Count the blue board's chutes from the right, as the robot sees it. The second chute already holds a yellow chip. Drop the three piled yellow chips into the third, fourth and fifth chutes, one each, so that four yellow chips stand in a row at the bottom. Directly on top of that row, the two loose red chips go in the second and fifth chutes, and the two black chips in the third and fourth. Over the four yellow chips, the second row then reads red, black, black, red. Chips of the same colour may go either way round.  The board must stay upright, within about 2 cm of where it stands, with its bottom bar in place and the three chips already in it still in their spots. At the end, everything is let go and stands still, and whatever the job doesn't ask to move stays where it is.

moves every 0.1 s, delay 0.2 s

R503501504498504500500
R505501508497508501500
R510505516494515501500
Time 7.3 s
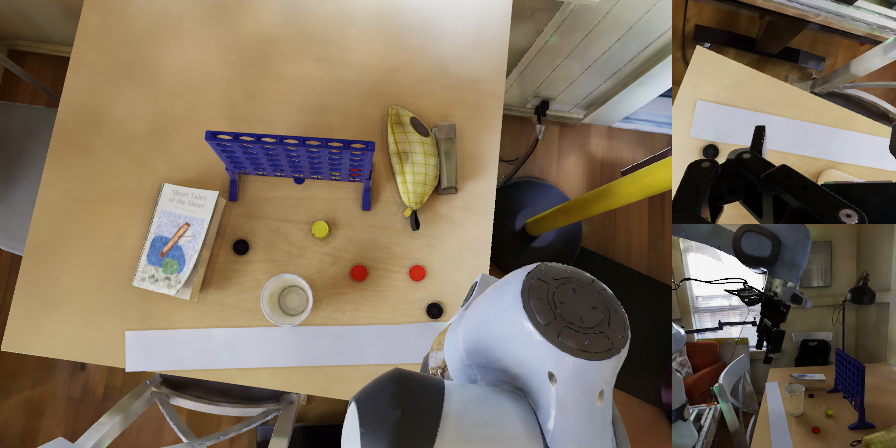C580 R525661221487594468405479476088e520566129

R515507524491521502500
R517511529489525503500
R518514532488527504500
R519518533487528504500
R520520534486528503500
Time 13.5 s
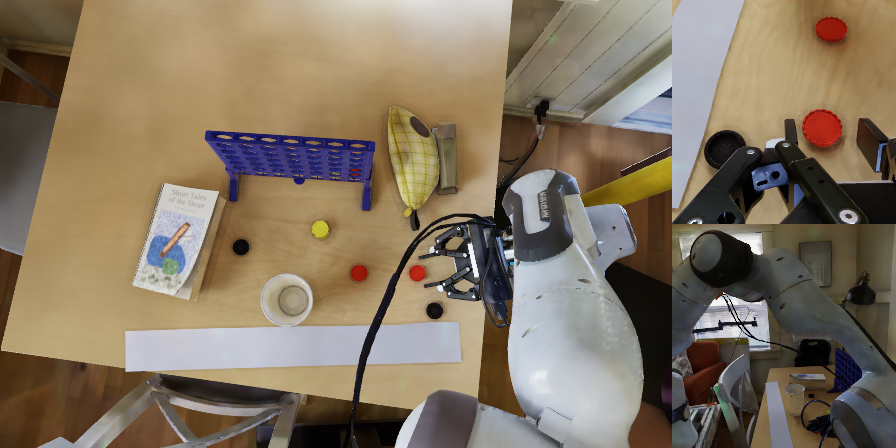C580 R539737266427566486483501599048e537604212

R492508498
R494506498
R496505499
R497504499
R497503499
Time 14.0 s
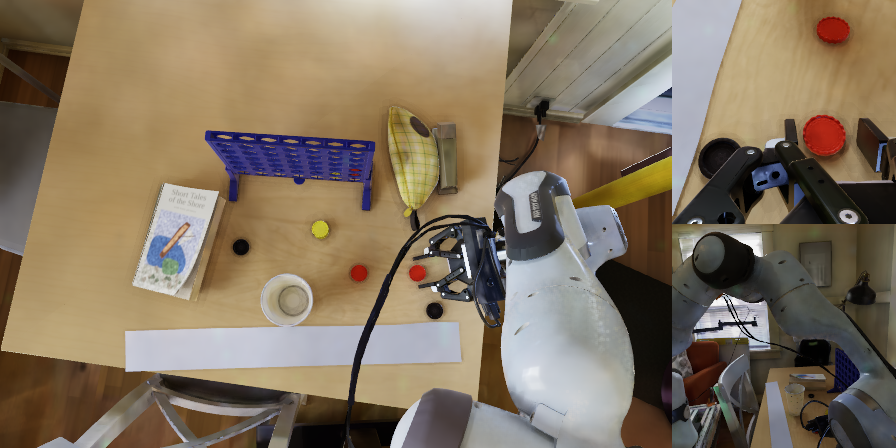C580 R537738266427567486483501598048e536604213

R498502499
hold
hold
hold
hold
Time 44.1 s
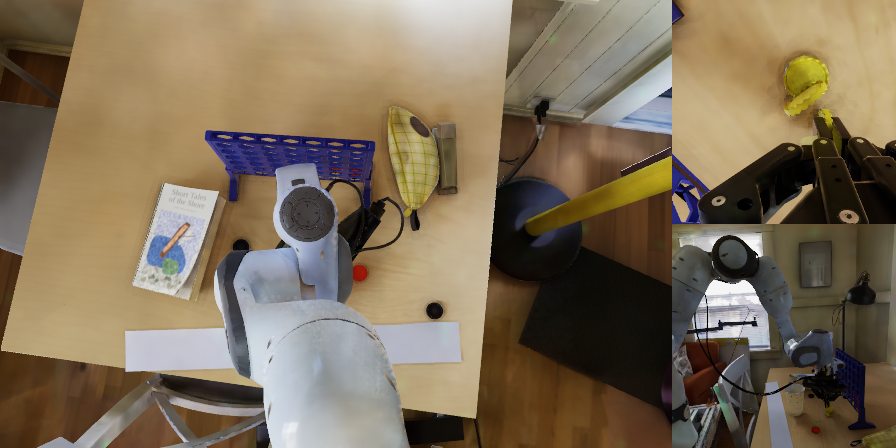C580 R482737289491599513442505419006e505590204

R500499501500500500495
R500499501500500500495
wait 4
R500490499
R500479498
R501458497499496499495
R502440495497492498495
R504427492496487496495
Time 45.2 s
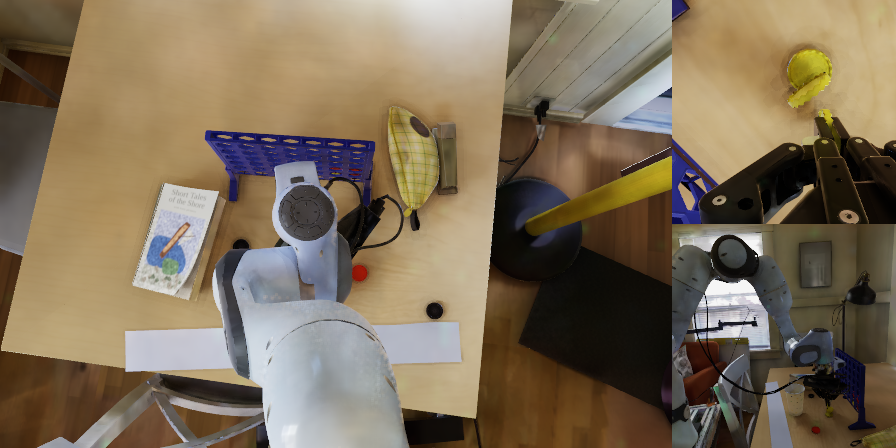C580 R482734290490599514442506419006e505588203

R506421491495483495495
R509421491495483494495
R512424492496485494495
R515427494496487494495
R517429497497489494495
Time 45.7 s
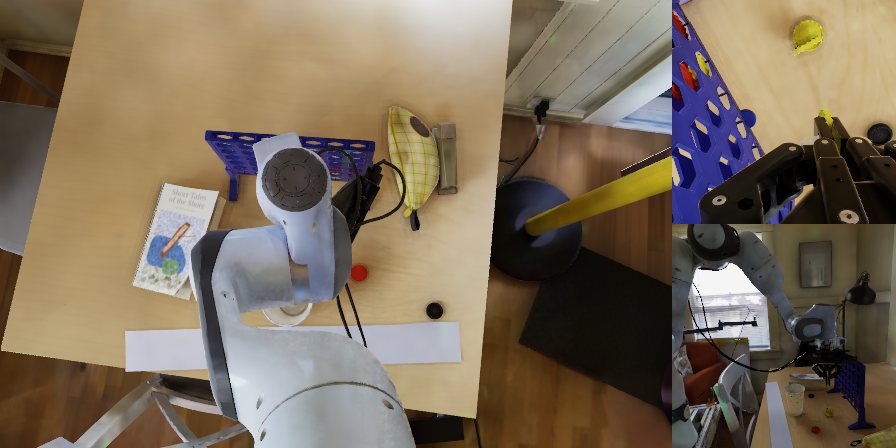C580 R480709290490599509456504410006e507578191

R520430502497490494495
R522431506497491494495
R525436515497488493495
R527440524496486493495
R526462532496486492495
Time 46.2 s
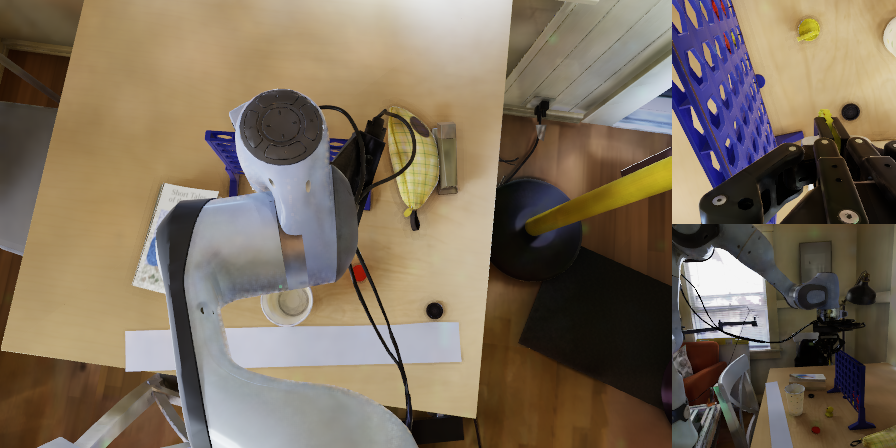C580 R482682292492599506470503405006e509572181

R524482535496487493495
R521500535496489493495
R519510532496491493495
R518511528496493493495
R516507522497496494495
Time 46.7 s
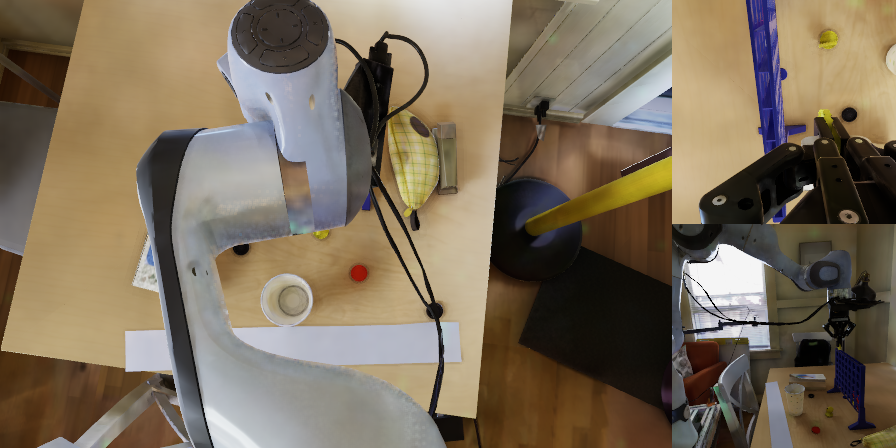C580 R486668301495600503487502401006e510573184

R516505517498498495495
R516504514498499495495
R517504512498500495495
R517505511498500495495
R517506511498501496495
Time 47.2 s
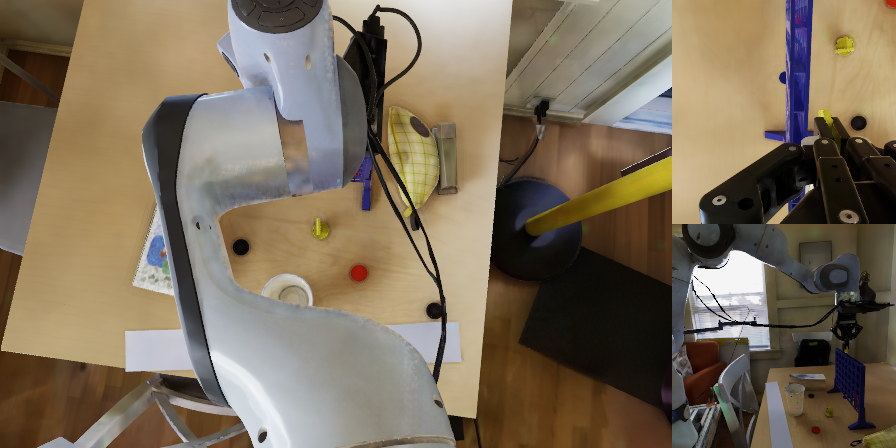C580 R486671308497600501493501400006e509578192

R517506510498501496495
R516504508498501496495
R515503505499501496495
R515501503499501496495
R515501502499501496495
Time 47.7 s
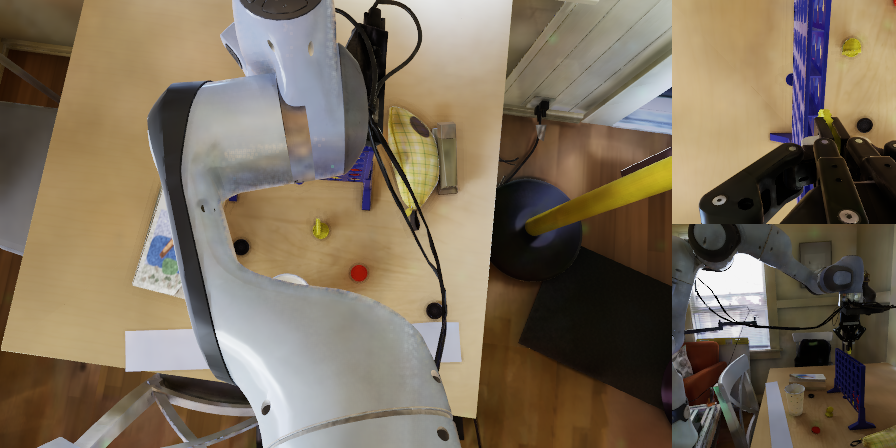C580 R487672310496600501493501400006e509580194

R515501502499501496495
R515501501499501496495
R513501501499501496495
R509501501499501497495
R504501501
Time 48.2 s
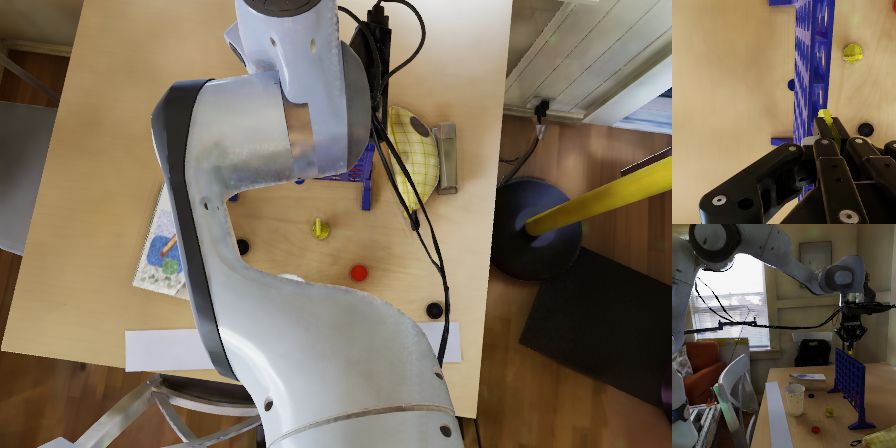C580 R489672311498600501493501400006e509580195

hold
hold
hold
R498499499
R498499499
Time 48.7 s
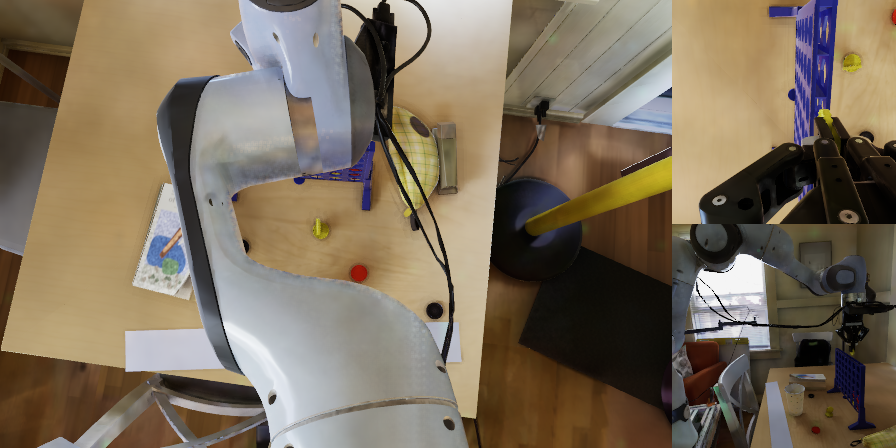C580 R491673311500600500493500400006e509581196

R498499499
R498500499
R498500499
hold
hold
hold
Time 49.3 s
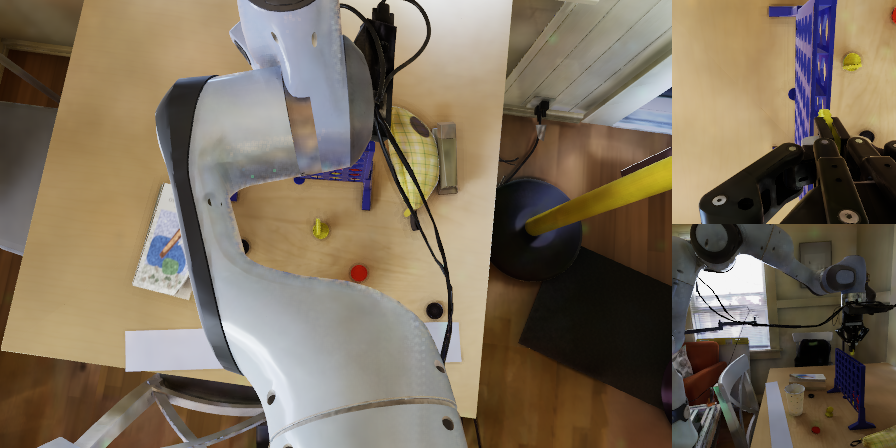C580 R491672311500600500492500400006e509581196

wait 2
R501503499
R501506499
R501507499
R501509499
R501510499
R501511499
R501512500
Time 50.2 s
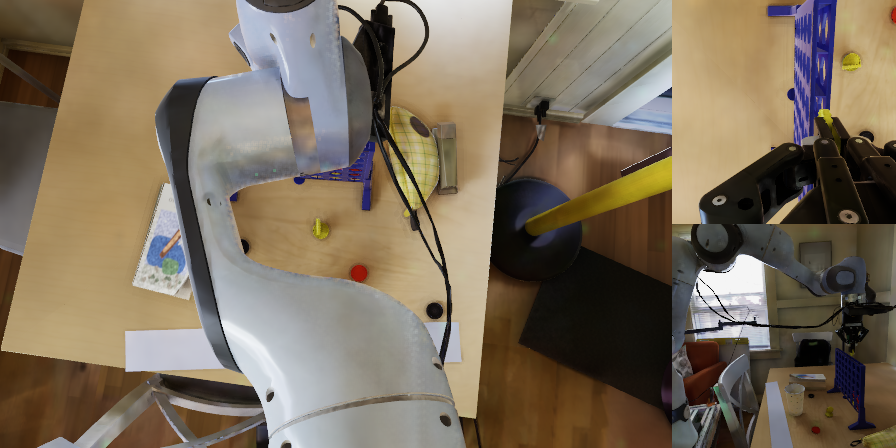C580 R490674311501600499492499400006e509581196

R501509500
R501507501
R501505502
R501505502
R501505502
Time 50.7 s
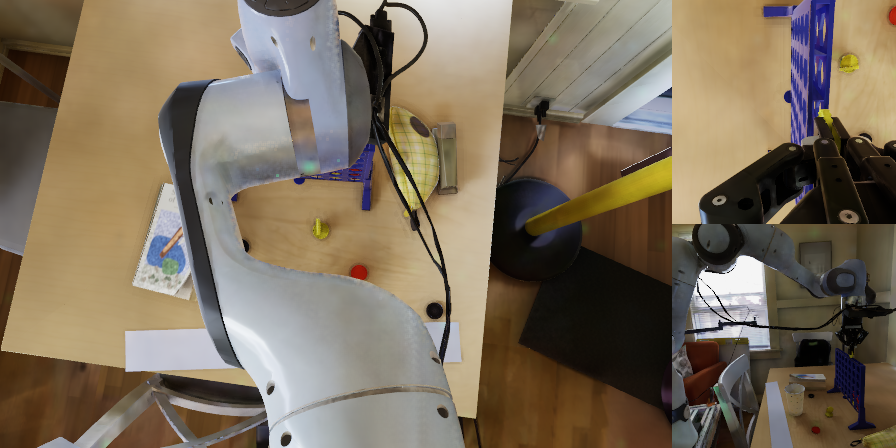C580 R491675310501600498492498400006e509582196

R501505502
R501504500
hold
R501498500
R501496500
R501496500
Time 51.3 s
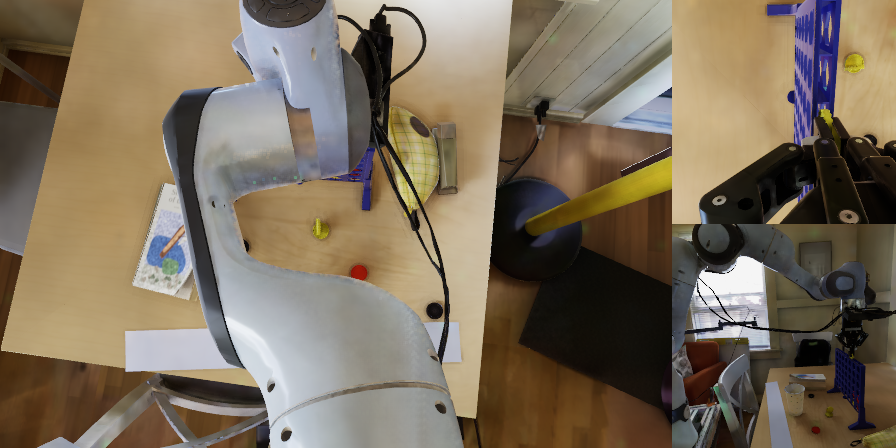C580 R490678311501600500492500400006e509582196

R501497499
R501497499
R501498499
hold
hold
hold
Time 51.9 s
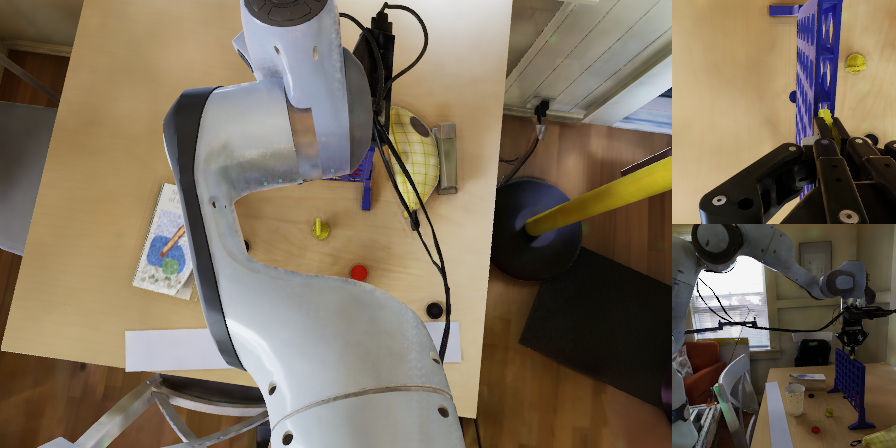C580 R491677311500600501492501400006e509581196

hold
R500500498499500500516
R500500498499500500516
R500500498499500500514
hold
hold
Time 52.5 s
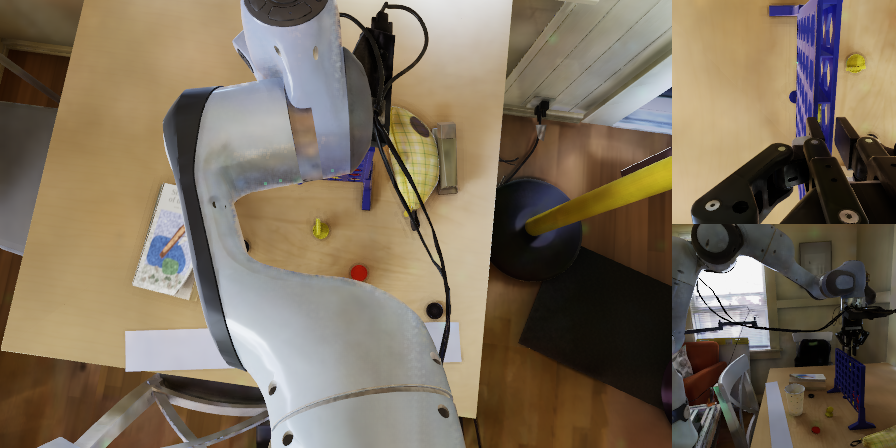C580 R491677311500600501492501400019e509581196

hold
hold
hold
hold
hold
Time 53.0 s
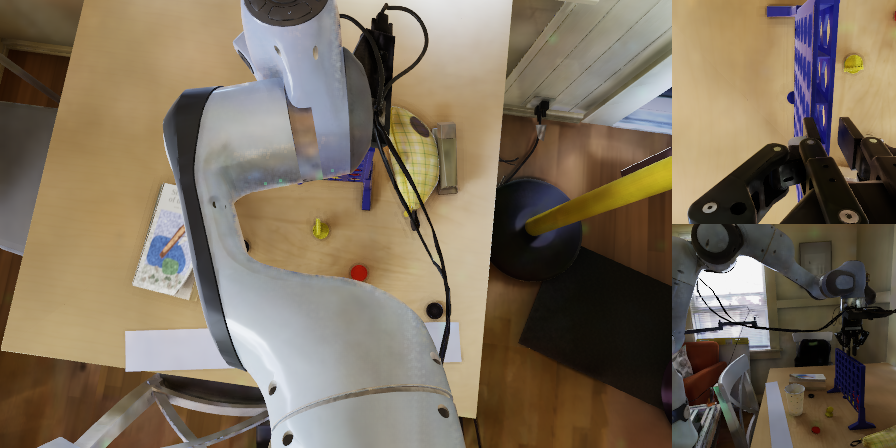C580 R491677311501600500492500400021e509581196

hold
R499499495500502501500
R499498489500505501500
R498498482500512503500
R498498477500519504500
R497500474501523506500
R498503474502525506500
R498508474503526507500
